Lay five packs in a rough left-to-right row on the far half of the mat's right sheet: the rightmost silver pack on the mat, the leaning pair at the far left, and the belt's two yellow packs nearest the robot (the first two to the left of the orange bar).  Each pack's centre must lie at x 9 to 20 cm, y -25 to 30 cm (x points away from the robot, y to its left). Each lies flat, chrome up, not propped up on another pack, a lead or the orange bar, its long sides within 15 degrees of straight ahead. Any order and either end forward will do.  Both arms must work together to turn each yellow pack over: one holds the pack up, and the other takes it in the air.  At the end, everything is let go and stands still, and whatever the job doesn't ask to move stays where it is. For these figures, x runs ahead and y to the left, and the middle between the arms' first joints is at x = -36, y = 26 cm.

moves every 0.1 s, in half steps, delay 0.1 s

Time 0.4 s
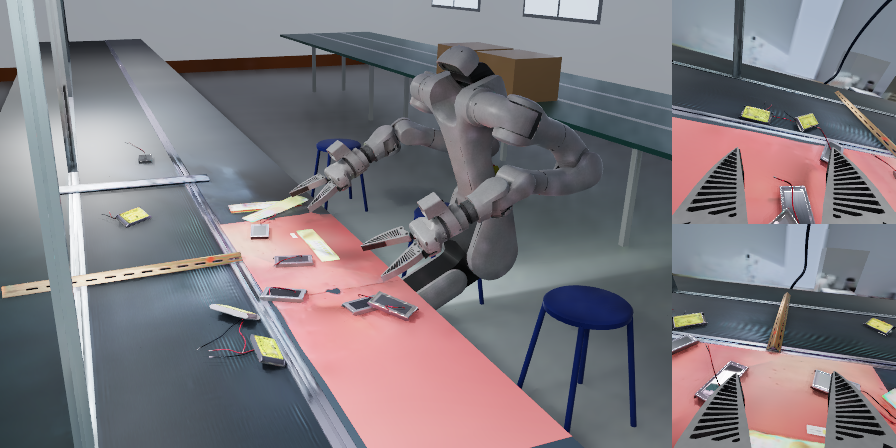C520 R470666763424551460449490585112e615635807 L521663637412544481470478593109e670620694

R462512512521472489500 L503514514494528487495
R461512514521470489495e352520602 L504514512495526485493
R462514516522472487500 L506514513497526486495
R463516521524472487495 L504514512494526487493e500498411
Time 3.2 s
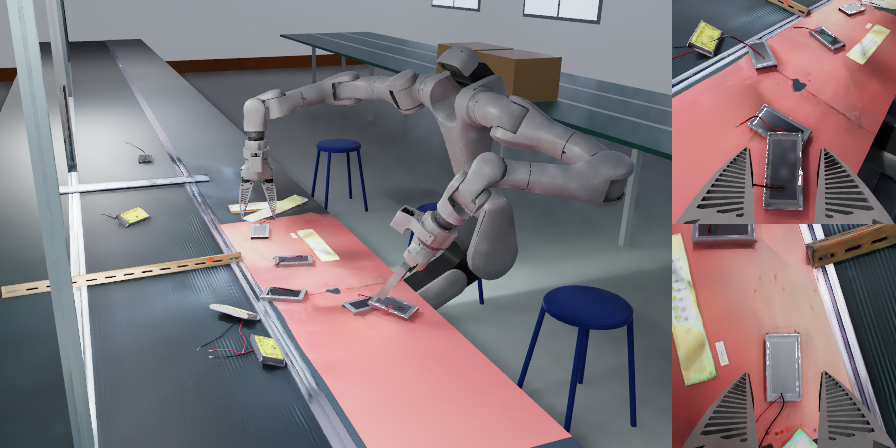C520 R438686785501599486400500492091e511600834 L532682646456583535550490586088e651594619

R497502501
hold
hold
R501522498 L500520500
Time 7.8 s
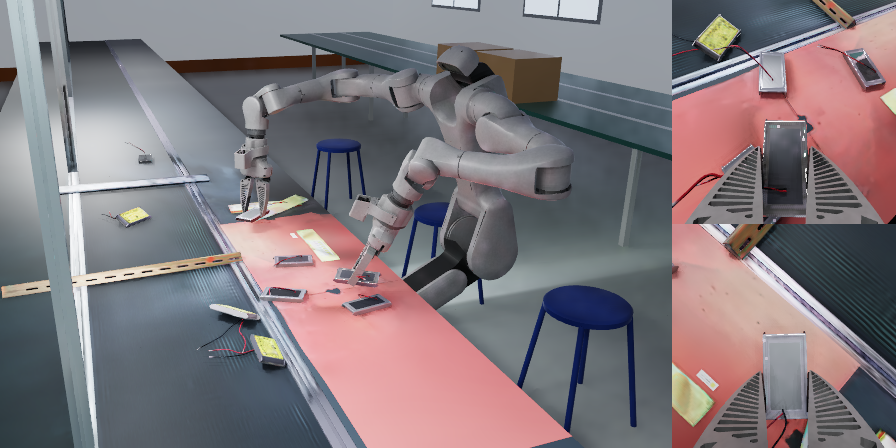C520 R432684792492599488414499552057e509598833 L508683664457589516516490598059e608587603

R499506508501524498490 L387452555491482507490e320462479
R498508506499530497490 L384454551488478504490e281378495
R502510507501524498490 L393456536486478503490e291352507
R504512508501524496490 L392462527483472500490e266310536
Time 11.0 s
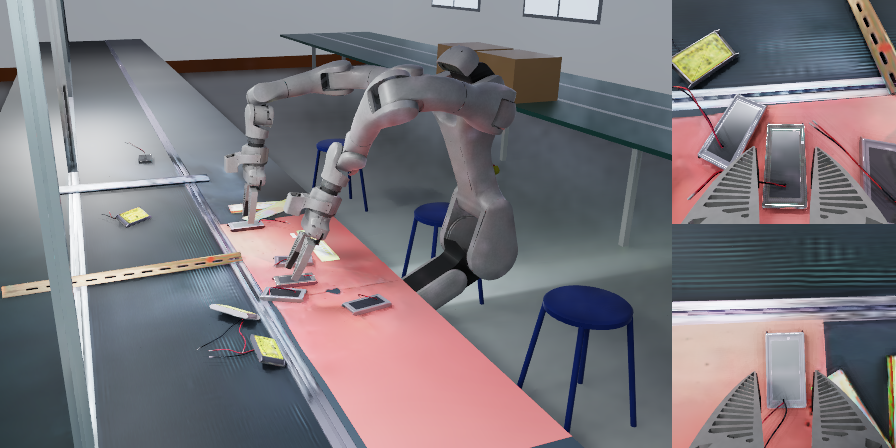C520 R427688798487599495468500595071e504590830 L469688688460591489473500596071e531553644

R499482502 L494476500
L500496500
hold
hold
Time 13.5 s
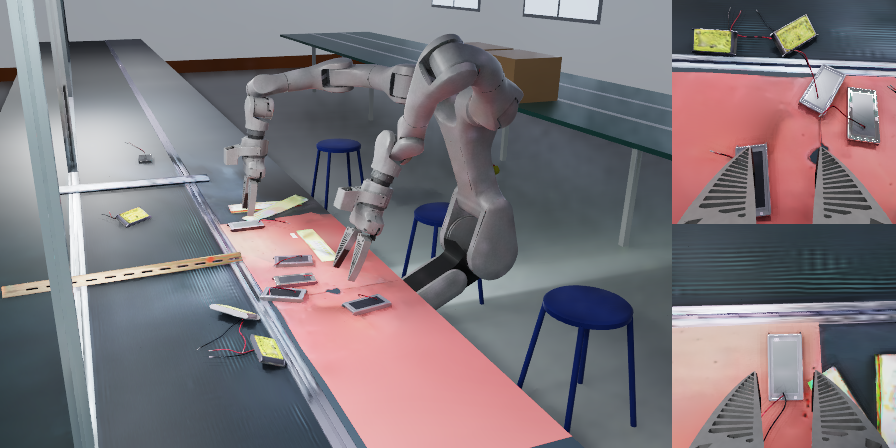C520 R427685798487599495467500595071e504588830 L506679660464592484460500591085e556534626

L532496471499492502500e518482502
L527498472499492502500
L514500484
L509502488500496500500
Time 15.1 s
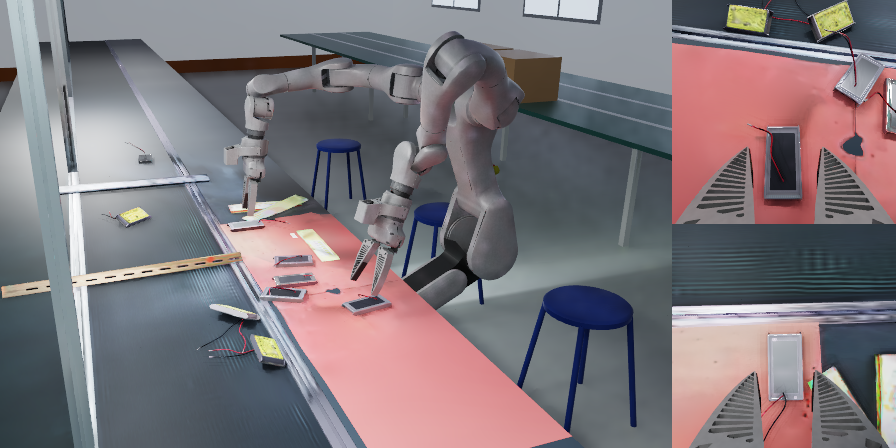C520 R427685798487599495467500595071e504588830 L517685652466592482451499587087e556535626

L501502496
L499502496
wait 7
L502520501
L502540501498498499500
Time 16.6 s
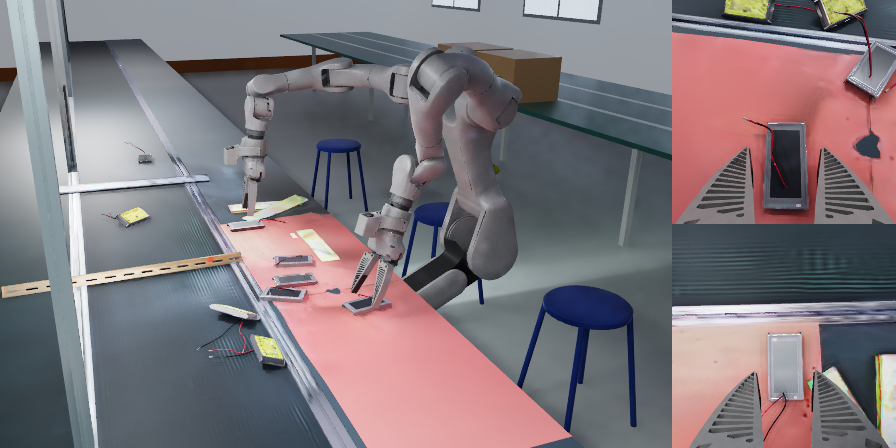C520 R427685798487599495467500595071e504588830 L517694651466592480450500587083e546544628

L499516502500500500490
L499510504500500500495e485508512
L499504504500500500468e490500511
L497500503500502500470
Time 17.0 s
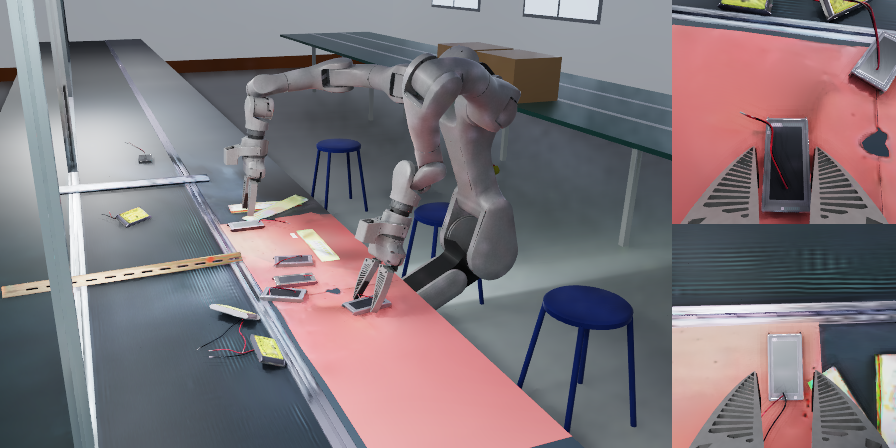C520 R427685798487599495467500595071e504588830 L518697651467592480450501587058e544547629

L499500502502502501485
L499500502502500501485
L499500502500500500485
L499488502
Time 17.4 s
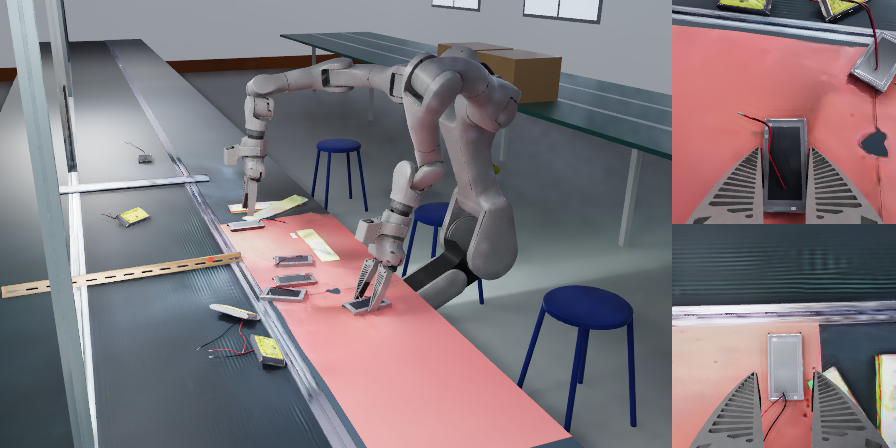C520 R427685798487599495467500595071e504588830 L518697651466592481450500587058e545545629

L499476502
L497446503
L495424502
L490444503
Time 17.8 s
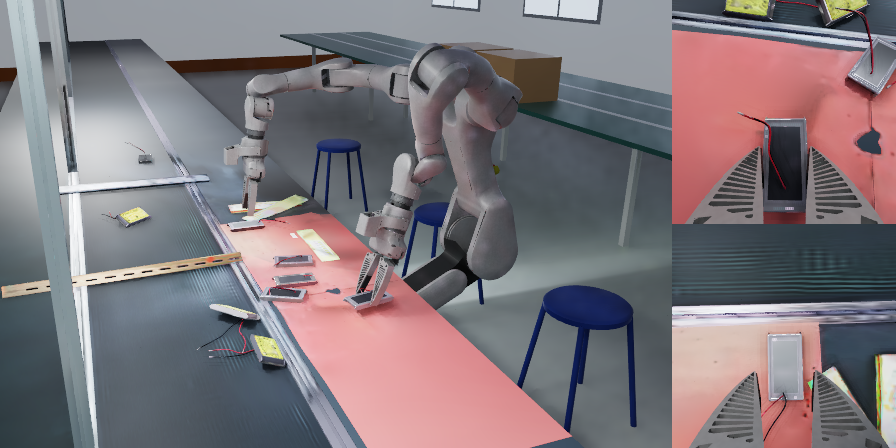C520 R427685798487599495467500595071e504588830 L519689651468593480450501587058e549540629

L489476502
L497494501
hold
hold
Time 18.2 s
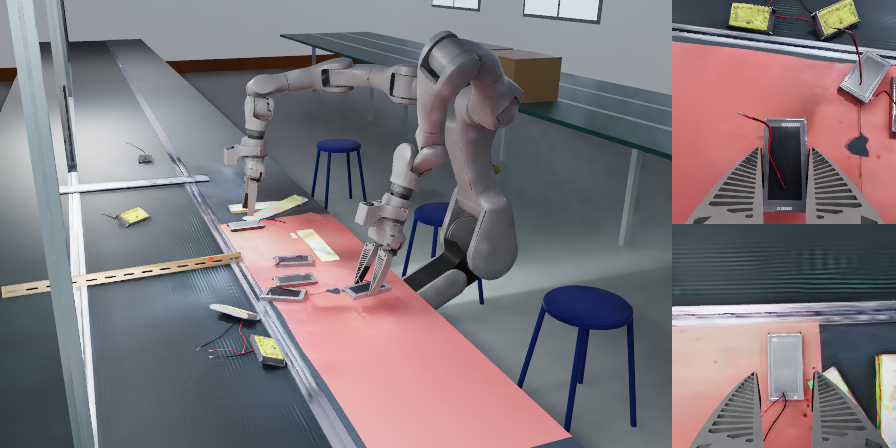C520 R427685798487599495467500595071e504588830 L517685651467592481450500587058e554533629

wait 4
L485474518500504500490
L470448536500508500490
L456456546499510502490
L453476549499510502490
L461492550500510500490e478516503
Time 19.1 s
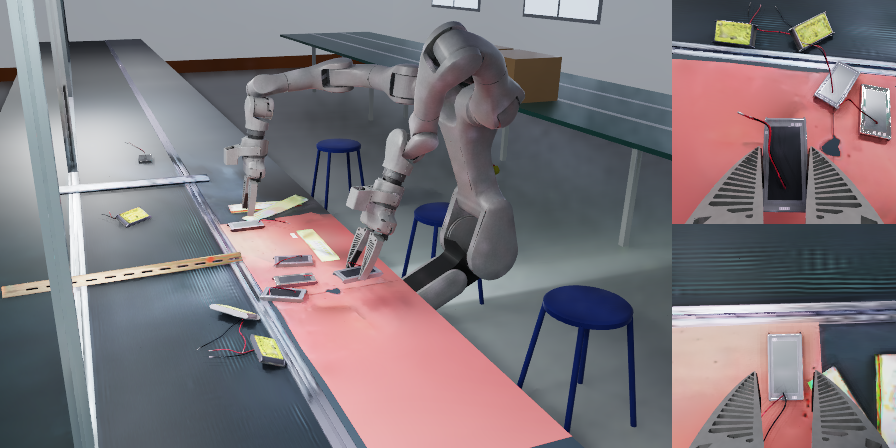C520 R427685798487599495467500595071e504588830 L509677661464592483456500590058e556530630

L463502550501508498490e471524504
L460508551501508498490
L463510550499510497490
L462508552499510497490
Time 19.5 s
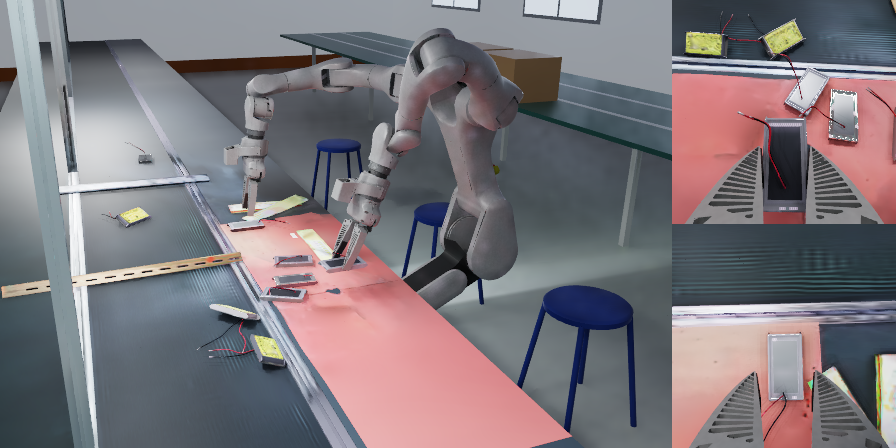C520 R427685798487599495467500595071e504588830 L500676671463592485462500593058e550533633

L459508553501510498490
L460508551501510498490e465524521
L459506553498508499490e465526521
L459508555498508499490
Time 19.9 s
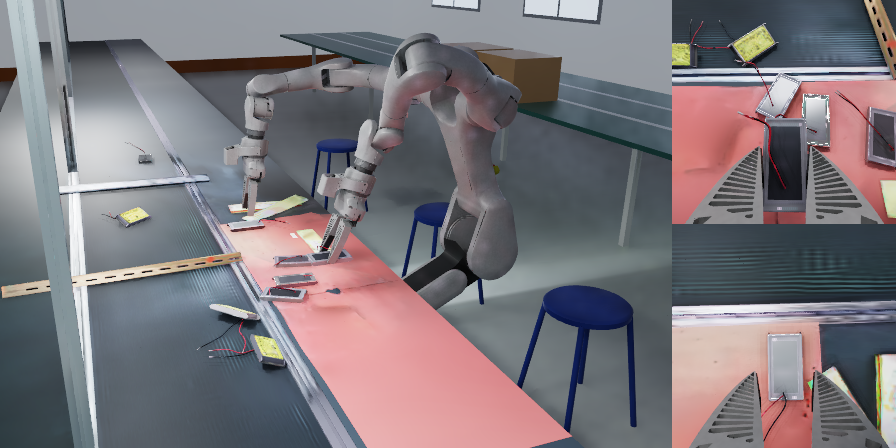C520 R427685798487599495467500595071e504588830 L491676683462592488468500595058e544536639

L463510555501510498490
L461508554501510498490
L459506555501510498490
L459508555498510499490
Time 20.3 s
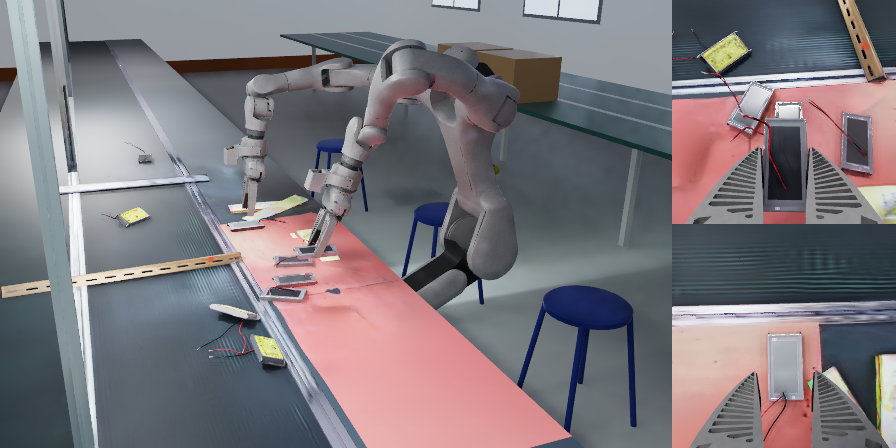C520 R427685798487599495467500595071e504588830 L482676694462592490475500597058e538539645

L459508555498510499490
L458506557501510498490e474526531
L459506555501510498490e475528527
L459508555500510500490
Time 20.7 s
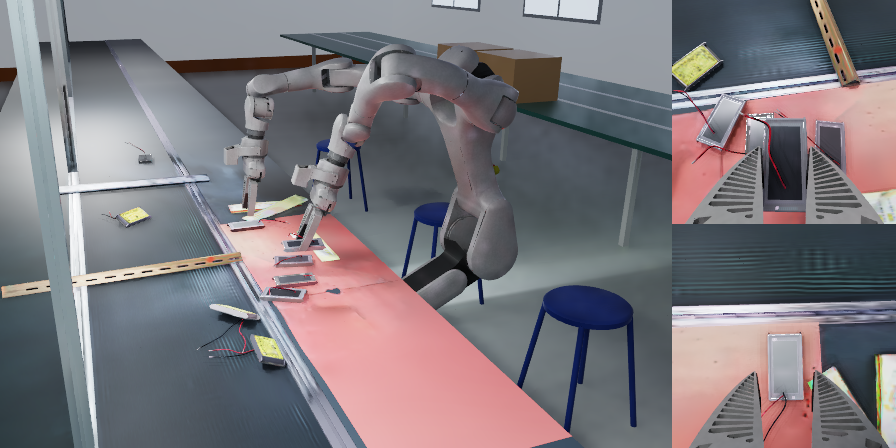C520 R427685798487599495467500595071e504588830 L473676705462592493481500598058e533542653

L455506558500510500490
L456506556500510500490
L458506557500510500490
L459506562500510500490
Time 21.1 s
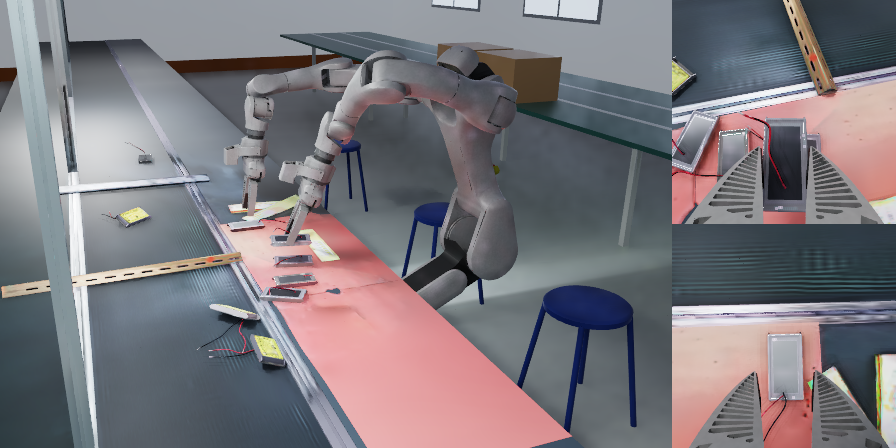C520 R427685798487599495467500595071e504588830 L463677716461592495488500599058e529546660

L459506562500510500490
L459506560501504498490e482538544
L457506559501498498490e480544548
L459512555500496500490
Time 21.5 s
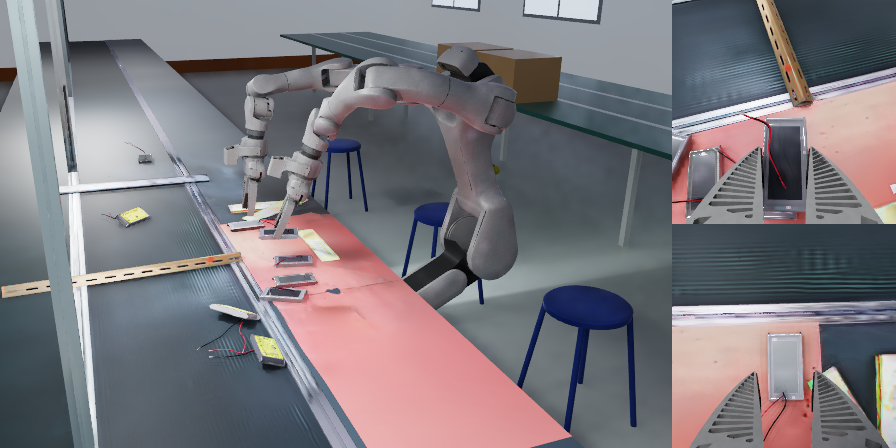C520 R427685798487599495467500595071e504588830 L454676727461592496490500599058e526552670

L465528555500494500490
L468540554501490498490
L473542550501492498490e490572556
L485554535500494500490e491574537
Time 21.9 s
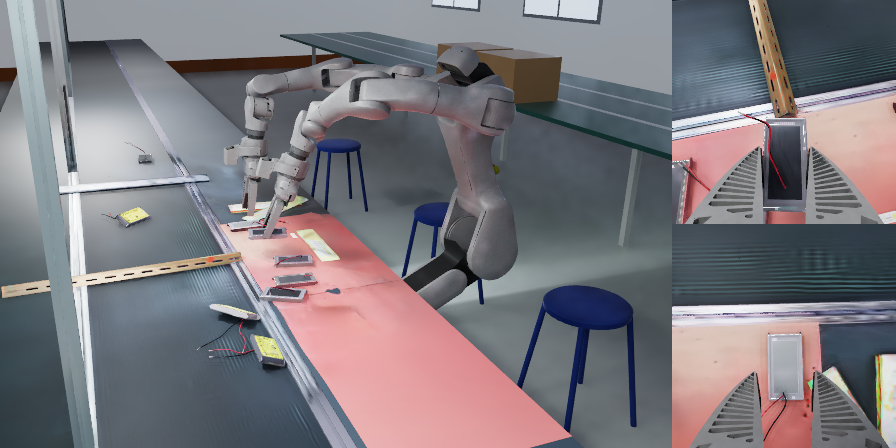C520 R427685798487599495467500595071e504588830 L445681737461592494484500599058e524562681

L499574521501494498490
L502564511
L502546507
L501532503e497534501
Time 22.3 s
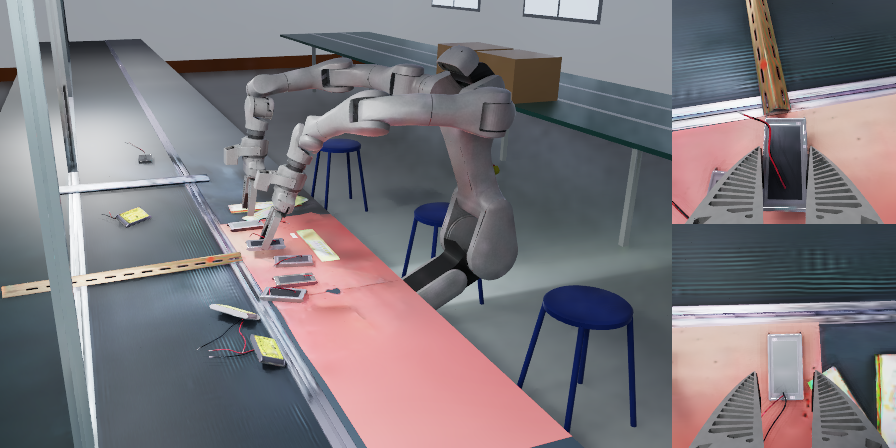C520 R427685798487599495467500595071e504588830 L445692739462592493482500598058e523572686

L499524502e497530497
L502520501
L503514499
L500508500500500500515
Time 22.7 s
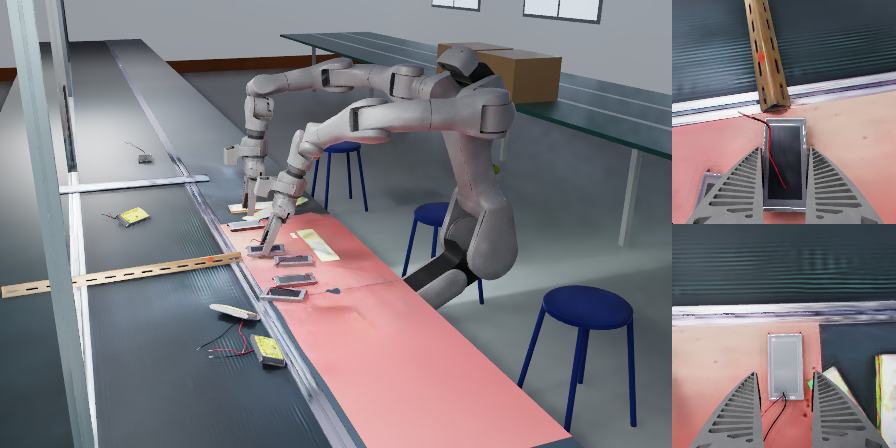C520 R427685798487599495467500595071e504588830 L445695739462592493482500598058e523575686

L499504502500500500515
L499504502500500500512
L501504503
hold
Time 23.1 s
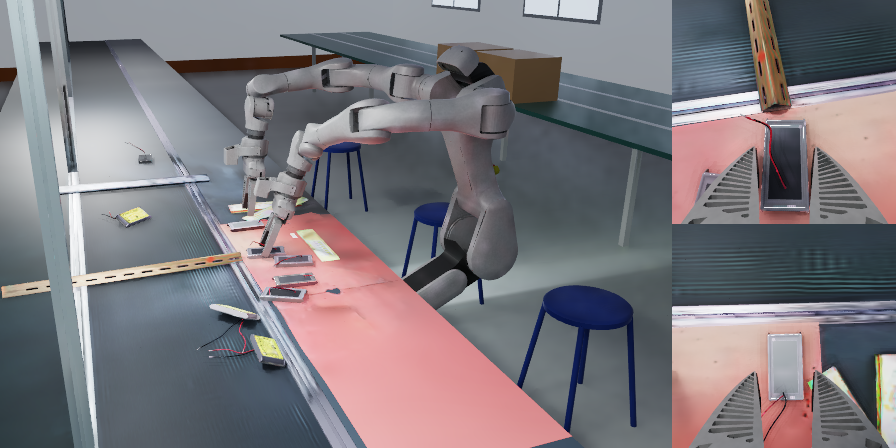C520 R427685798487599495467500595071e504588830 L445696739462592493481500598071e523575686

hold
hold
L500490500
L501476498
L499446497
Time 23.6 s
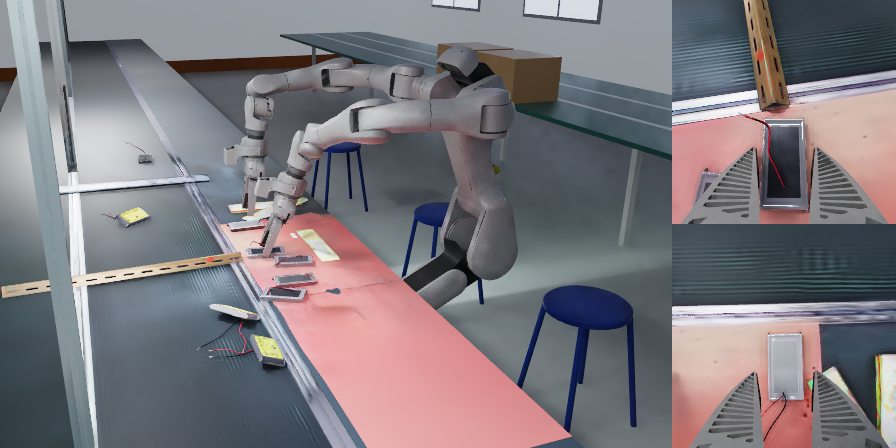C520 R427685798487599495467500595071e504588830 L445694740462592493482500598071e523573686

L497424497
L491444495
L490476492
L498496495
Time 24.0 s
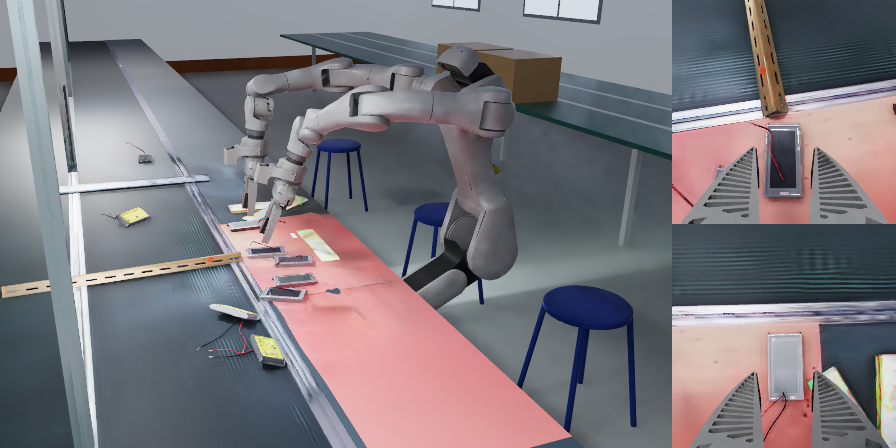C520 R427685798487599495467500595071e504588830 L445685740462592494482499598071e523567685

L499498496
L499498496
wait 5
R502468484494498498500 L500474477496506501500
R505436468486498497500 L499448455492512504500
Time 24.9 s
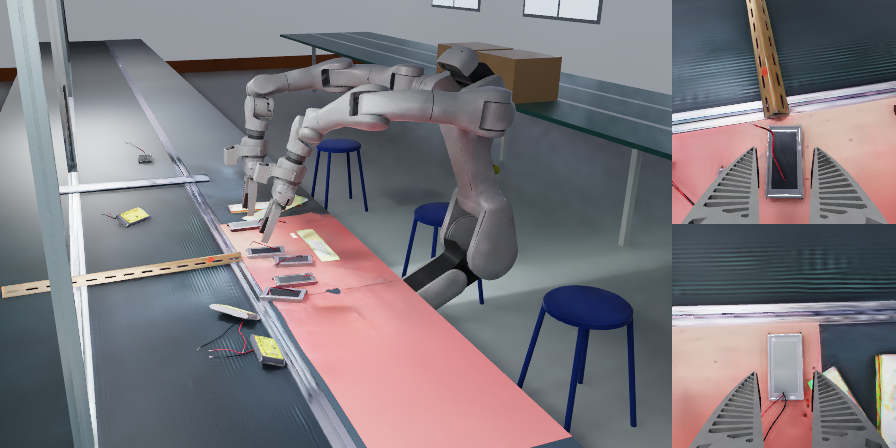C520 R428684798488599495467501594071e504587830 L445683738462592493483501599071e523565683

R504426453481498500500 L494454440494512506500
R507436451479500499500 L493474436494512504500
R508440450480500497500 L495484437495510502500
R498454465487500500500 L495488460497506503500
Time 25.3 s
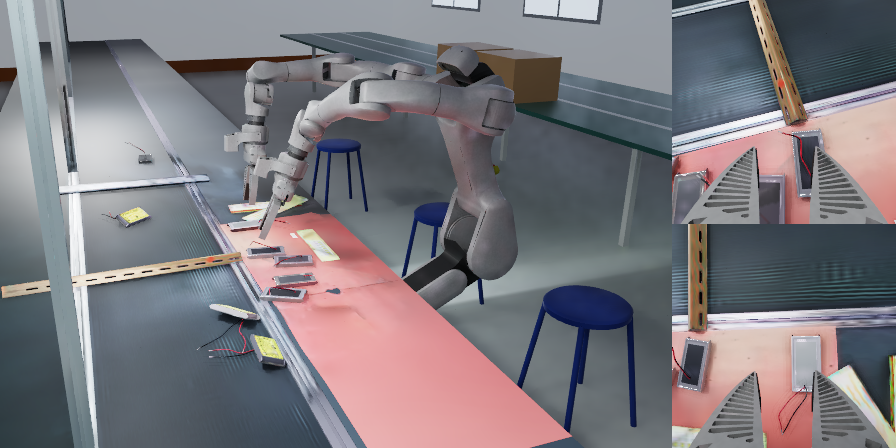C520 R431672789491598481467515593071e504584831 L445677726459591492492505600071e524558674

R494456453486498503505 L494494457497506503505
R507466439481498500505 L496498447497510503505
R510466431479498499500 L497496437495510502500
R504476453485498499500e502482501 L498496459497506501500e510472484
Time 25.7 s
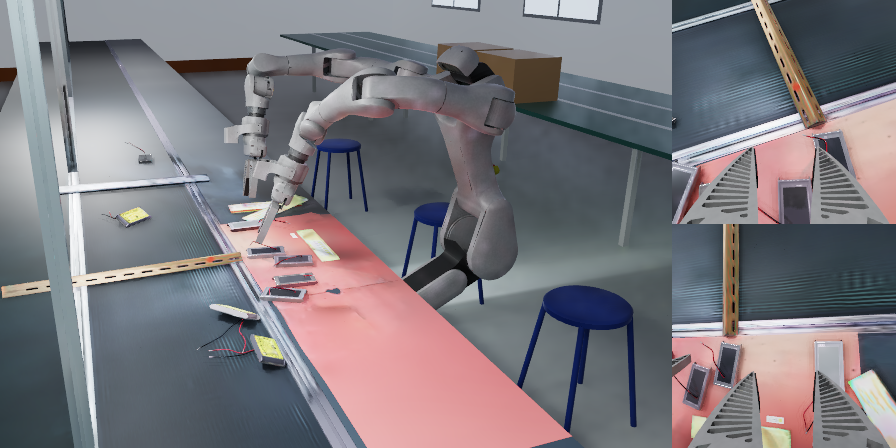C520 R432665778491595470466525590075e505581831 L445677715458590491497508600075e525554667

R503480450485500499500e502482501 L495496460497506503500e511472487
R493464436482500502500 L494490451496508505500
R504470425480498501500 L496494441497510503500
R505484451487498500500 L495496460497506501500
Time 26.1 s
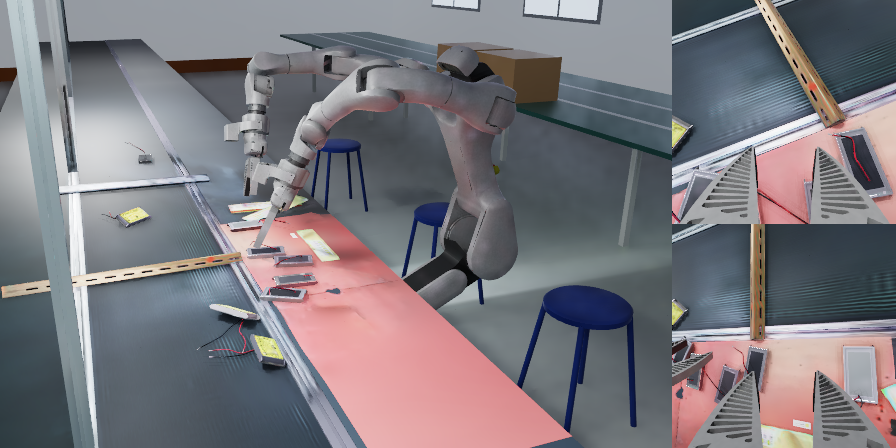C520 R434660766493591459465536587075e505579831 L445677705456589491503511599075e527550662

R507484451485500499505 L495496460497506503505
R510480438482500498505 L497496450497510503505e514476479
R511478429480498497500e502492501 L499498438495510502500e517472476
R505486451487498500500e502488501 L495490462497506503500
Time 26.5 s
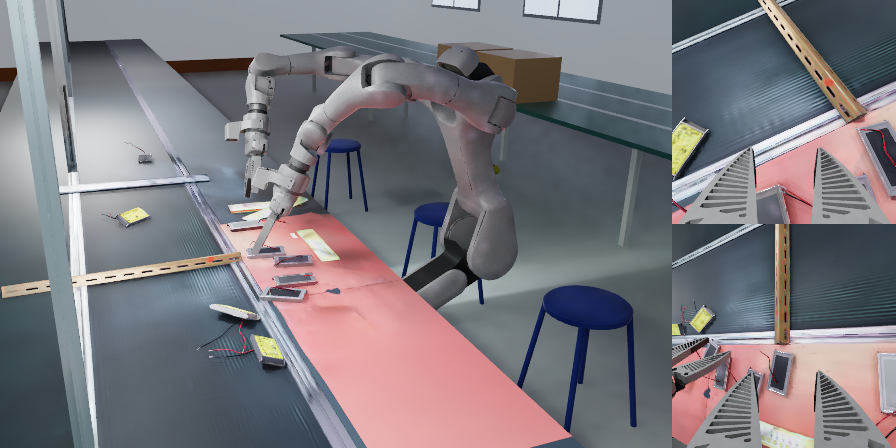C520 R437658755496586449466547582078e505579832 L444677695454588491508514599079e529547657

R500474447487500502500 L497494463497506503500
R506470432481500500500 L497496450497510503500
R511476429479498499500 L498498440497510503500
R509488452485498499500 L497496461497506501500
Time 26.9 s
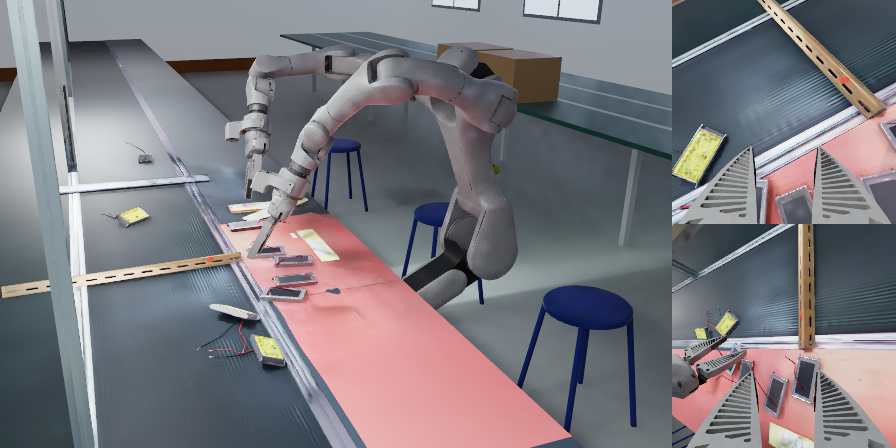C520 R438653743496580440465555576078e506578832 L444677685452587491513517598079e532544652

R507486451486500497505 L499496461497506501500
R508480437482500498505 L497496450497510503500
R511478428481498500500 L498498440495510502500
R510486450487500500500 L499496461497506501500
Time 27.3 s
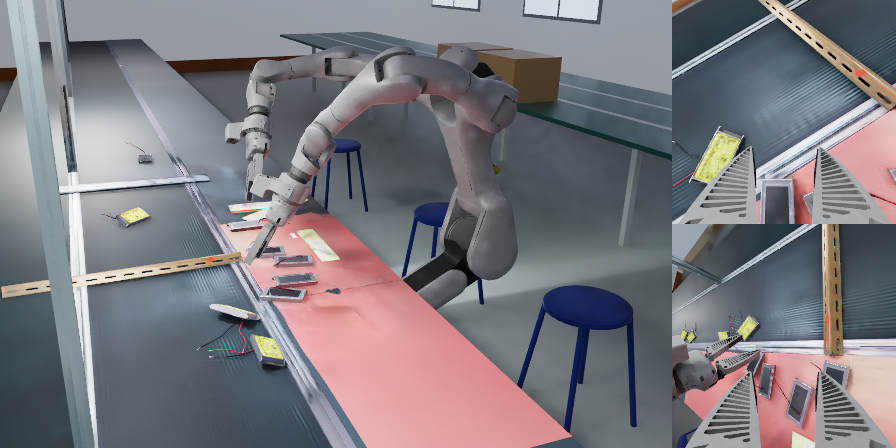C520 R440649732498573431465564569082e505580831 L444677674451587491518520596079e535543646

R508484450486500497500 L499496461497506503506
R510480438482498498500e494498494 L498498448497510503506
R511478428480498497500 L498498440497510503500
R504482455487500500500 L497496463497506501500e515504469
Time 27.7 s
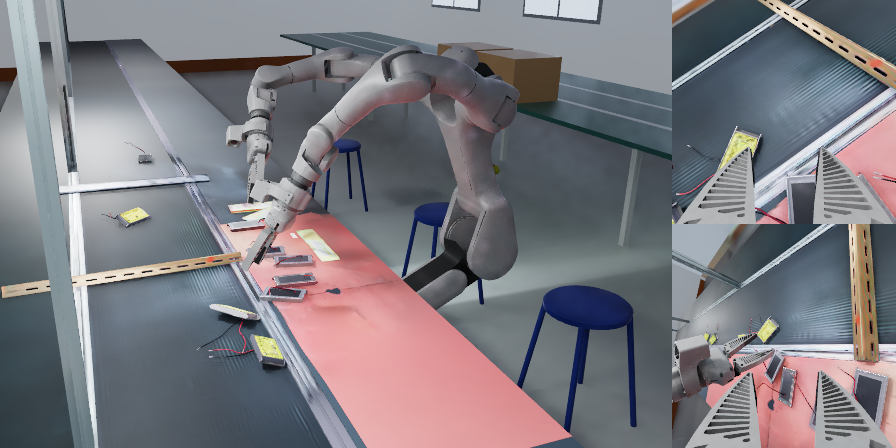C520 R443646720500564423466572560082e505580831 L444676664449585492523523594084e538542641

R506486453482498498505 L499496461495508502500e516506468
R512480438472498496505 L500502441494514504500
R508488441472498496500 L504506437495514502500
R509490446472498496500 L498498446494514504500
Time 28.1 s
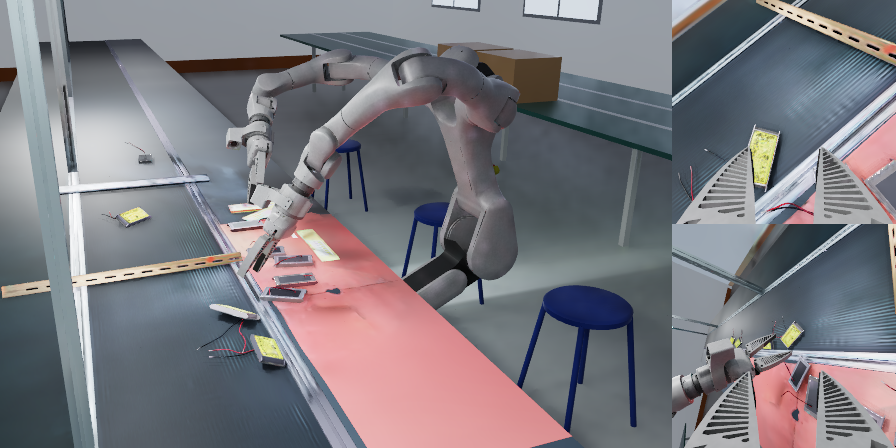C520 R445641709502550413467582546086e504583830 L444677653447584493531527591084e542542635

R506492453472498496500 L497500454492516504500
R507494458472498496500 L497504461492514504500
R504502476484500498500 L495500479497508503500
R503504480484500498500 L497506486497510503500e509510482
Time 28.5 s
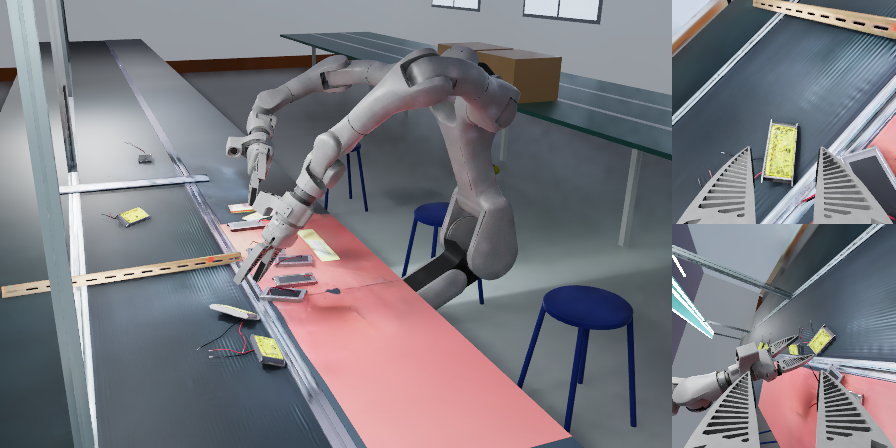C520 R446639701504533406469590530086e503587829 L444678645445583493538533587084e544543631

R503494474477498498500 L496510482494512504500e507514479
R502502482484498498500 L505514487497508501500
R504502484484498498500 L503516492497508501500
R502498482482498498500 L499516497497508501500
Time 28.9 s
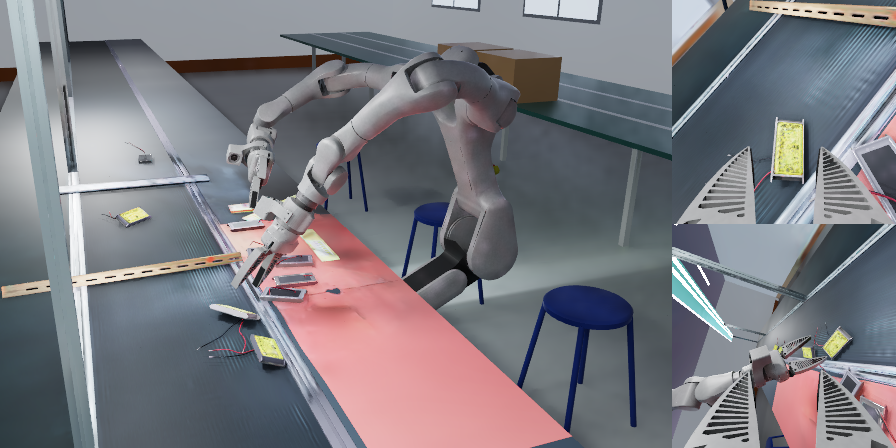C520 R447636697506519402471594516086e502591827 L443679641442581494543537582084e546544628

R502504484485500499500 L501516498499508502500
R502504488489500500500 L498512499499506502500
R502500490489498500500 L500512500
R502500490487498500500 L499512502
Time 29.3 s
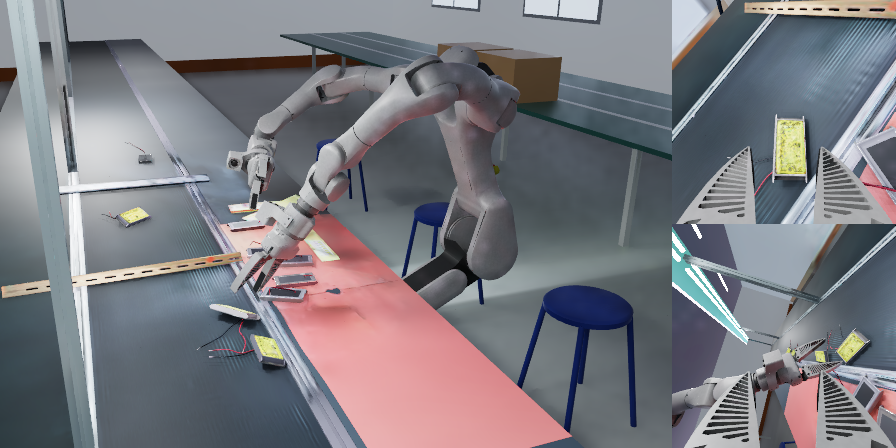C520 R448635695507509401472596507086e501594825 L443681640441581495546538580084e545546627

R502502488486500497500 L499512502
R502504488486500497500 L499512504
R500500489490500498500 L501510504
R498502493 L501506504
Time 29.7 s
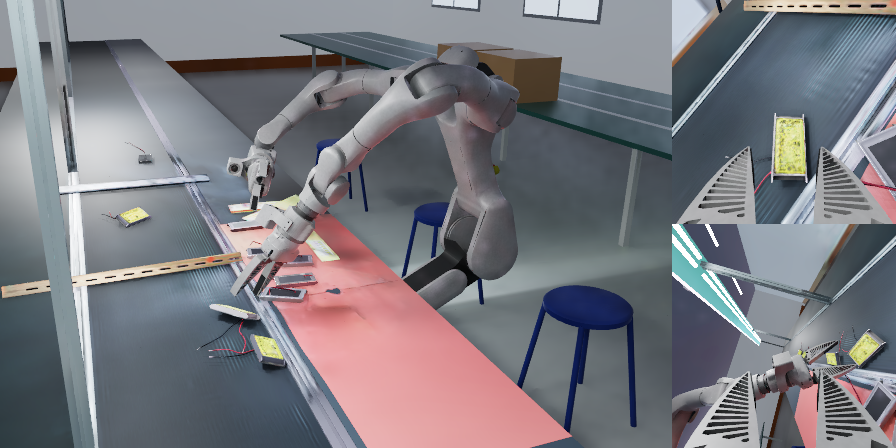C520 R448636693508500400473596498086e500597823 L443683640441581495546538581084e545547627

R497498497 L499504504
R496496499 L499502504
R498496499 L499502504
R498496499
hold
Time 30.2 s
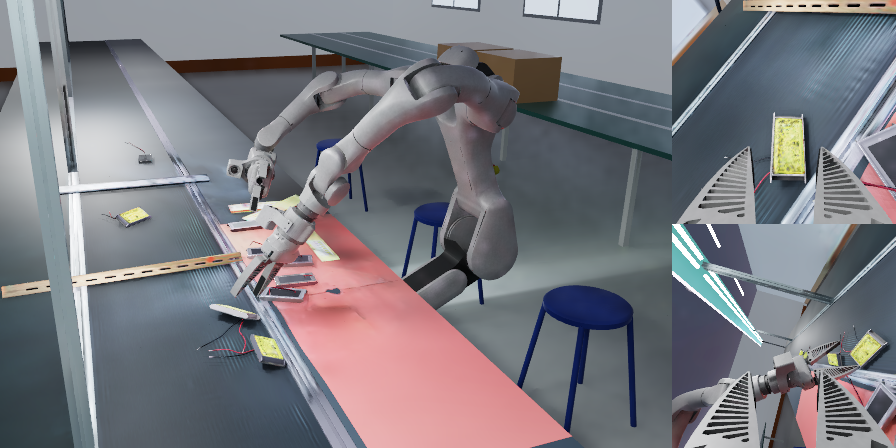C520 R448636693507500400473596498086e499598822 L443683640441581495546538580084e544548627

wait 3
L497520497
L492540493
L496546492
L498540493
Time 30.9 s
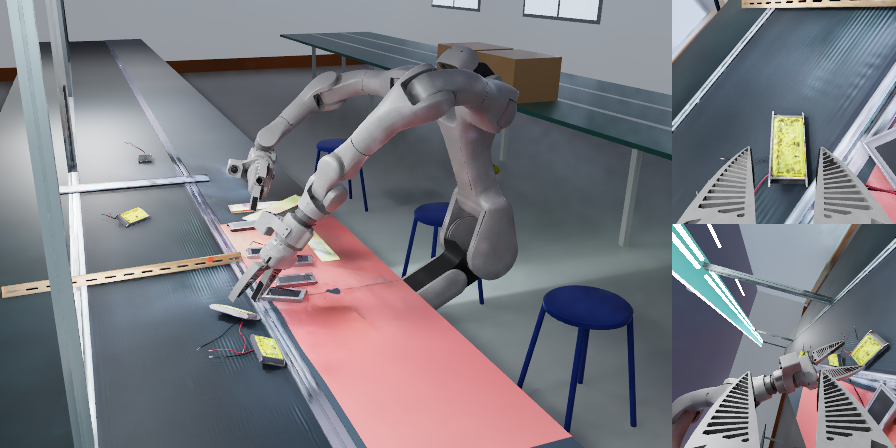C520 R448636693507500400473596498086e499598822 L442689639441581495546538580084e542551628

L498530495501500498490
L498524495499500497490
L497516497498500499488
L498512499500500500493e500514494
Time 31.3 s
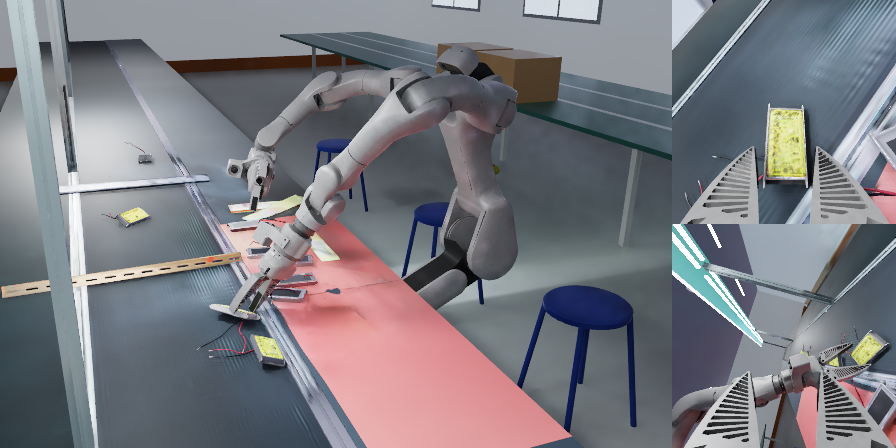C520 R448636693507500400473596498086e499598822 L441694637442581495546538580070e540555628

L498504499500500500473e503508492
L504502495500498500477
L503502499500498500488
L502502501500500500489
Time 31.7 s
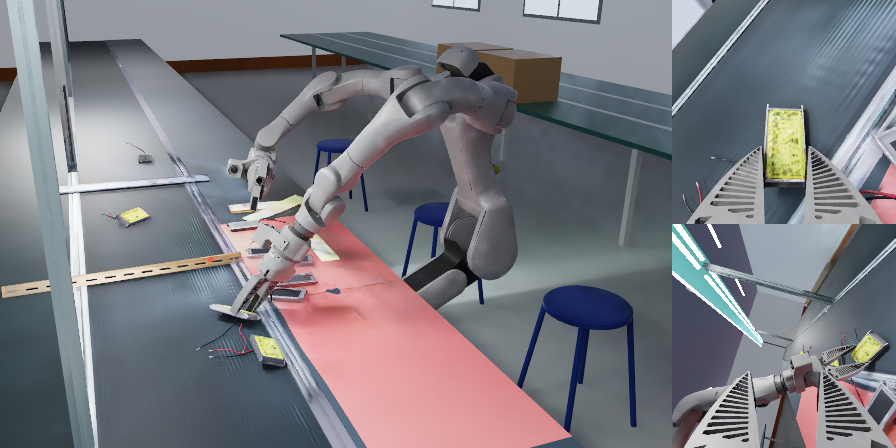C520 R448636693507500400473596498086e499598822 L441694637441581495546539580055e540556627

L502502501501500498489
L503490503
L500500500500500500490
L500500500
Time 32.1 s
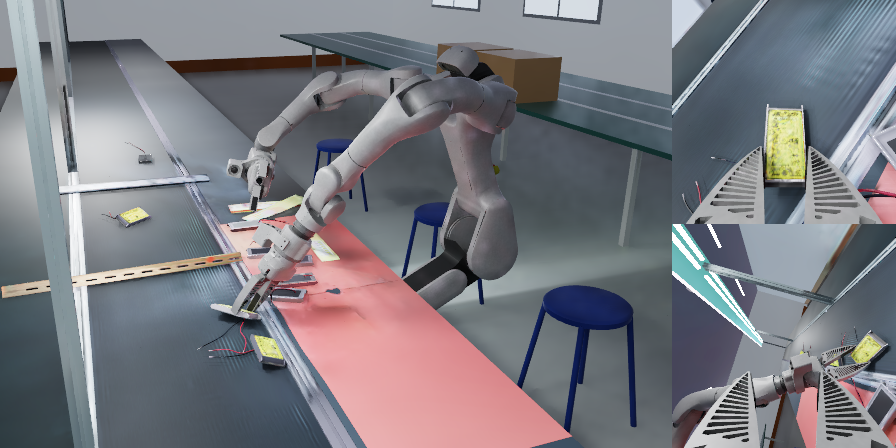C520 R448636693507500400473596498086e499598822 L441694637442581495546538580055e541556627

hold
hold
hold
hold
